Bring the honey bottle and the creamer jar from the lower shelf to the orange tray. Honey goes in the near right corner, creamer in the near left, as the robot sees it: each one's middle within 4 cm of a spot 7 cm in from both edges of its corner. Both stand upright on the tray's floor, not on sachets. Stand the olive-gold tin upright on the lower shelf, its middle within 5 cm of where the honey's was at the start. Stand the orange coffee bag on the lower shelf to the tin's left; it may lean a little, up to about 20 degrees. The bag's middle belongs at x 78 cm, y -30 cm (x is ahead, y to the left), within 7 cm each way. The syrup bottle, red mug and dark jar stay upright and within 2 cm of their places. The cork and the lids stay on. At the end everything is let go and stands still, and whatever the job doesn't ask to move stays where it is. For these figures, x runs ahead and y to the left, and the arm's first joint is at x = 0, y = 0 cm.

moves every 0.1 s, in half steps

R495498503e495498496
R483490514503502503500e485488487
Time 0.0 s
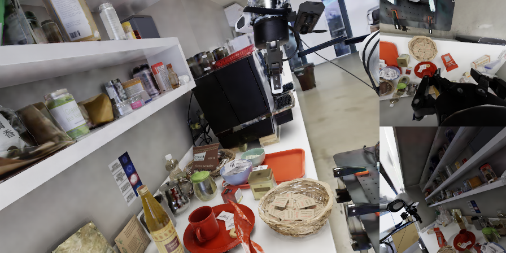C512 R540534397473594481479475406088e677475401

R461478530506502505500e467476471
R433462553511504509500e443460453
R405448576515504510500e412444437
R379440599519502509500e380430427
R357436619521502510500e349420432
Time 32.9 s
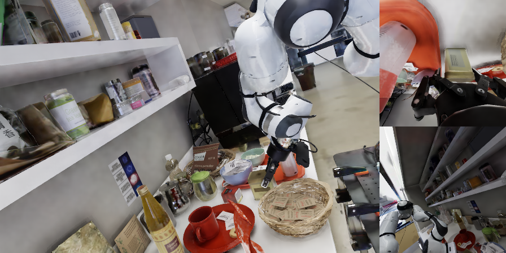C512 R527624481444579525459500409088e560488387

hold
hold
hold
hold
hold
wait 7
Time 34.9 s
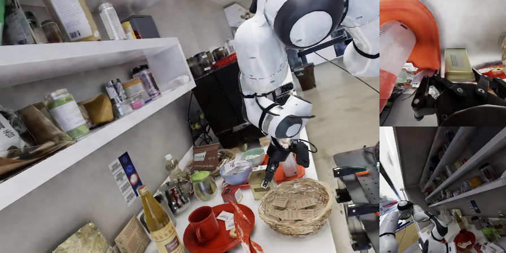C512 R527624481444579525459500409088e559488387

hold
hold
R500500497500498500460
R500500497500498500460
R500498500500498500460
R500498500500498500460
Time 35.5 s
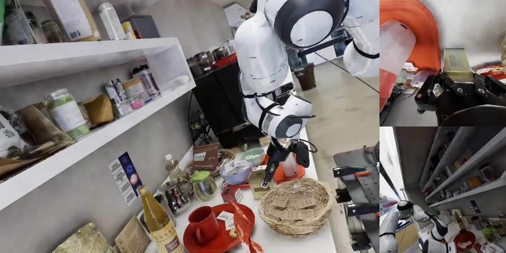C512 R527624481444579525459501409068e560488386

R500500500500500500460
R500500500499500502460
R498476499499500502460
R498454499
R496418499
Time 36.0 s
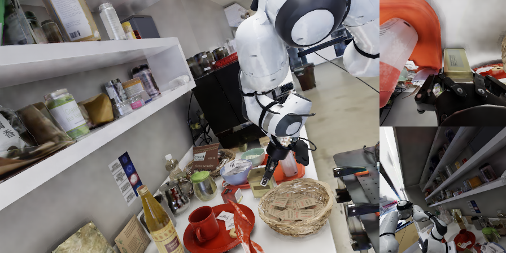C512 R527622482444579526460502408068e562486386

R495392493
R491370486497504503490
R488360477495506506490
R488368465493508508490
R487382460494512510490
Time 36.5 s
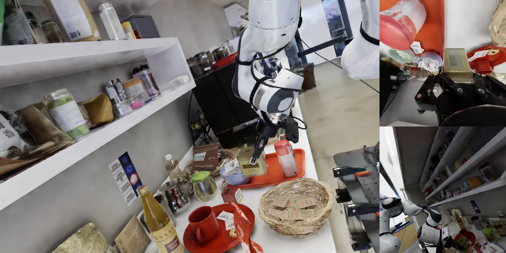C512 R524597482442576530459505409068e580470384

R487394457494514510490e632432498
R486398458496514510490
R483390461499516510490
R479378466504516511490
R476352482506518511490
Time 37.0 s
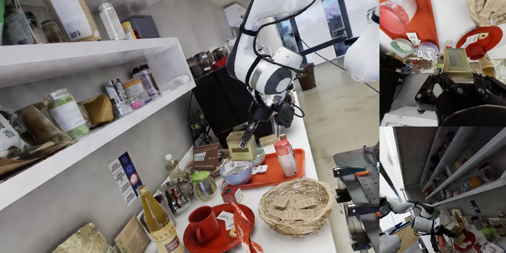C512 R520579475439572533453500412068e601461381

R473328498508518512490
R471314530509516511490
R470308553506512511490
R469316584505508507490
R473326607502506504490
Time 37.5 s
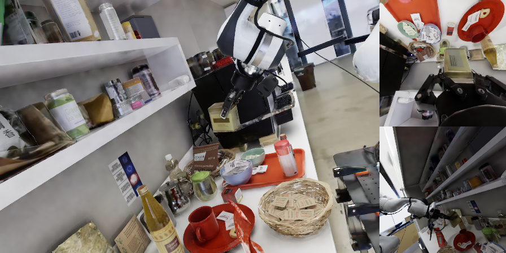C512 R514546481437568538449501414068e618460378

R473340625499502502490
R475350638497500497490
R475356651495498496490
R474362658495496493490
R469366661492492493490
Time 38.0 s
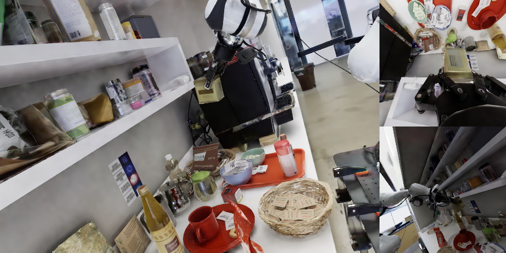C512 R512522501438570537451502413068e613459382

R465368665491492492490e467468657
R462368668491492495490
R459366671491492495490
R449380671490496496490
R440390673490502499490
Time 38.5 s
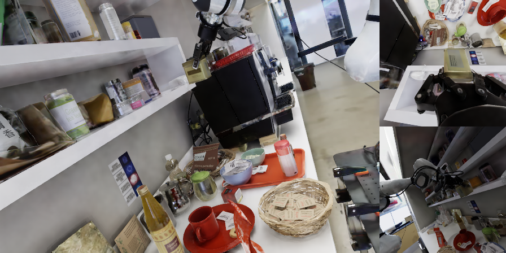C512 R507500530443576531457504410068e609455411

R419418663492512503490
R404440655492520506490
R396468640492528509490
R390486627492532512490
R389500618494534510490
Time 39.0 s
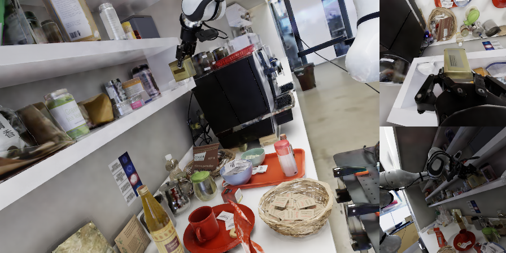C512 R492495553449578536446504416068e607463443

R394506612495536509490
R410508600496530507490
R427508590498524509490
R447506576499516507490
R462504568500512506490
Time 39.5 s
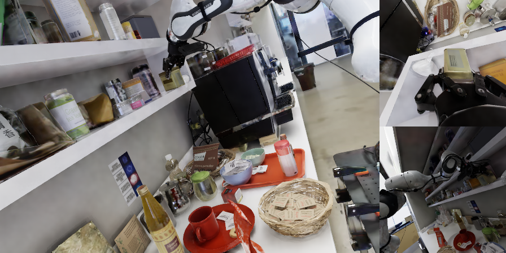C512 R476501565452578541436501423068e594476459

R481494552500510506490
R493492539500508503490
R501492530500508503490
R505492525502508501490
R506492521502508501490
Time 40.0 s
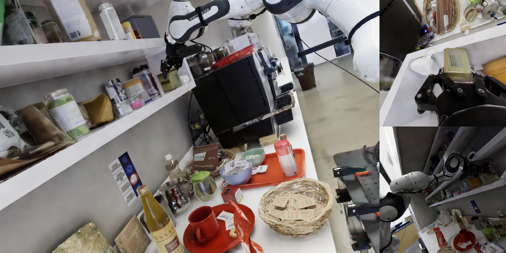C512 R474501568451577541436500423068e590481462

R507492519502508501490
R507492517502506501490
R504492511
R502492507
R500494500
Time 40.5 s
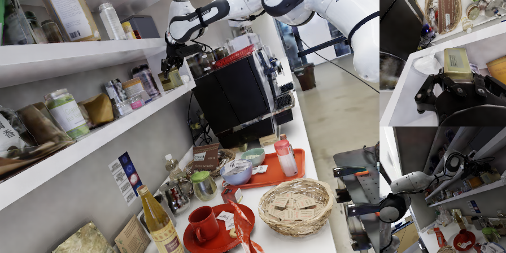C512 R474500571452577543433500425068e589482463

hold
hold
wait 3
R503506500
R503512500
R501512498500500500520
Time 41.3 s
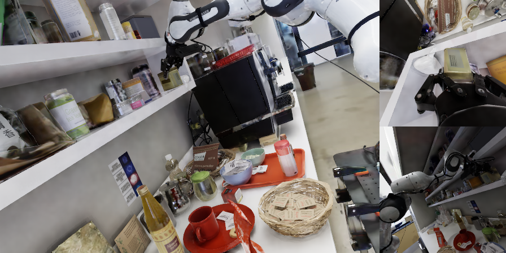C512 R474500571452577543433500425068e589483463

R501512498500500500520
R500510497500500500520
R500510497500500500513
R515498486500500500505
R528484474
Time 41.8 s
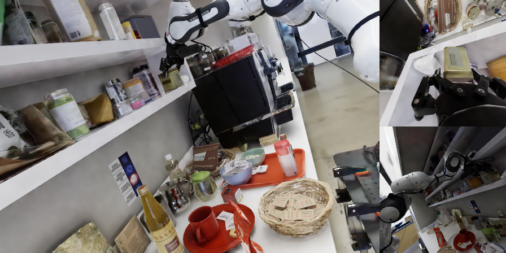C512 R474500571452577543433500425088e589483463

R551466454
R571450434
R597454407
R618466388
R629502361498490493486
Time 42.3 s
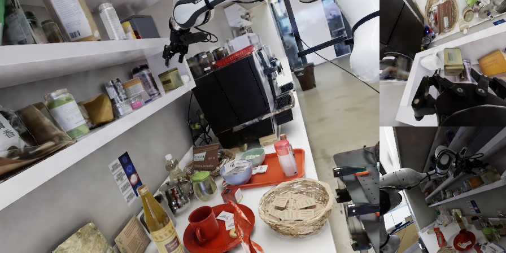C512 R483490563450575543433498426088e599471454

R636534340501484490486
R614570321502466486489
R592604309503454481500
R562618307507442480500
R541612313510434482500
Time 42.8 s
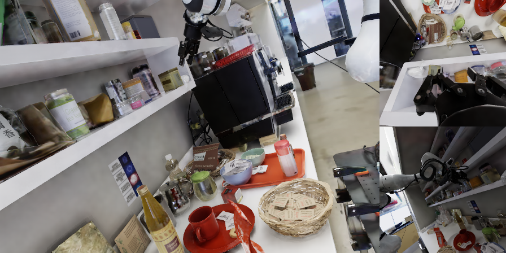C512 R496497530443578526456498410074e609455422

R530600316509428484500
R520590316506424487500
R510580315506420490500
R504578315505418491500
R501578316504418493500
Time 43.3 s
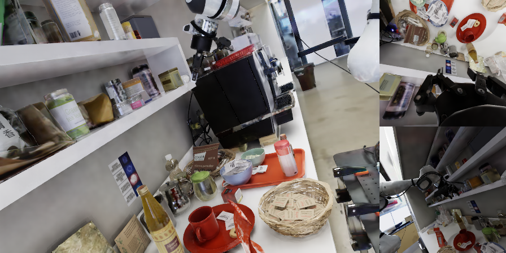C512 R497514497444583500503501400074e611454407

R497578317502418494500
R496582322501416498500
R494586325499416502500
R495594332493416505500
R493600337491416508500
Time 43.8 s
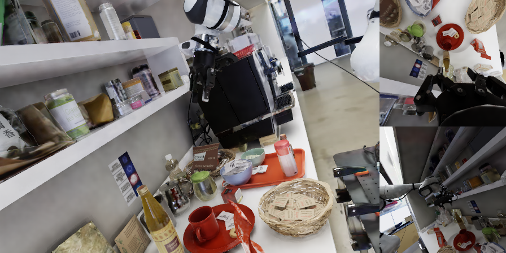C512 R497531465456585472552499414074e612454404

R488608346485416511500
R481616354480416514500
R478624364474416517500
R476630373467418519500
R475634383462420522500
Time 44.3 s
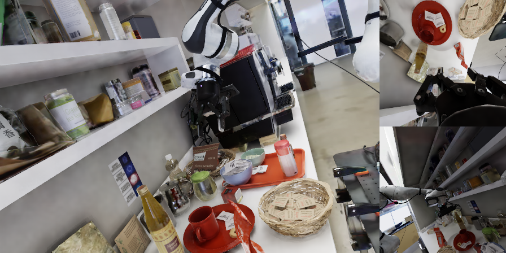C512 R497555439473579444586494450074e606456417

R475638391459422523500
R472640398459426523500
R465638406459430523500
R460634418463444521500
R457632428470458519500
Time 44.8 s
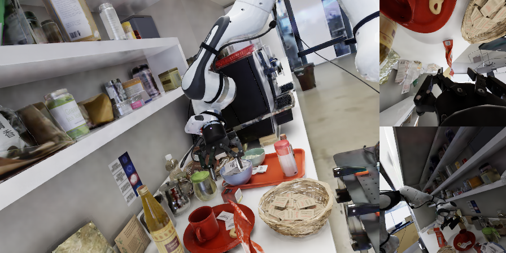C512 R498583422497563423599493490074e592468444

R459626443480474517500
R463620454487484515500
R469596468492490512500
R473576476495494512500
R475542486496494510500
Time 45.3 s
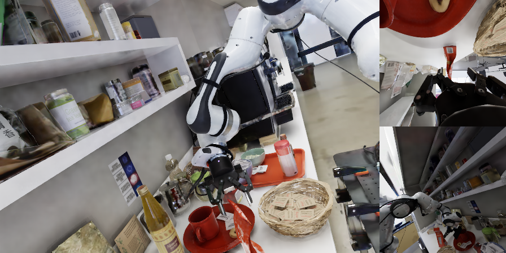C512 R496603414501558418600496498074e581482457

R476518495499496510500
R477500499499496510500
R480494501499496510500
R482494500499496510500
R483494498501496508500
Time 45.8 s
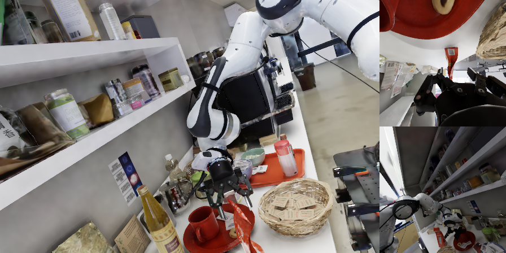C512 R494606414500557418600497499074e580485458

R487496497499496507500
R490496496
R495498496
hold
hold
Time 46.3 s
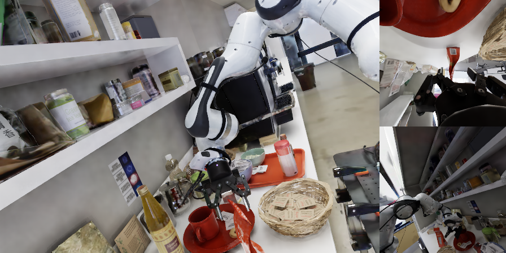C512 R493605413500558418600500500074e579485458

hold
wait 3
R499502483500498500500
R497506463500494500500
R496514435500488500500
R494520413500484500500
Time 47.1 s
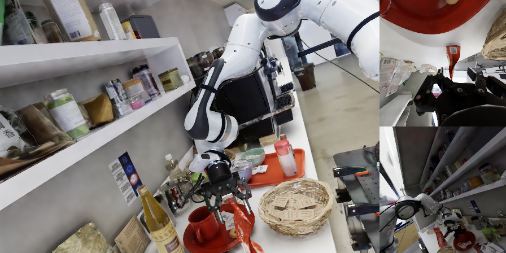C512 R493606408503556417600500504074e577486457

R495524405503486500500
R498522408503490500500
R500518421503494500500
R505512433
R508508446
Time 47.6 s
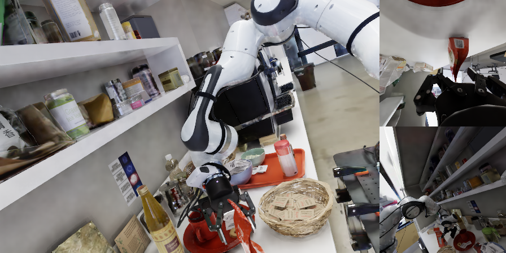C512 R492609392508556418599502511074e572489455

R511504454504504495500
R509502468504506495460
R507500480504506495460
R506500490503506497460
R507500492503506497460
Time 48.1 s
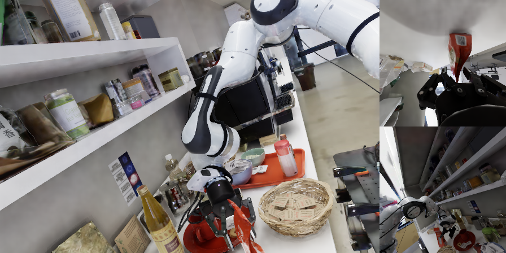C512 R493609388509556418599502512049e571489454

R505500494503506497460
R507500492503506497460
R505498494503504497465
R505498497504502498474
R506498502504502498479
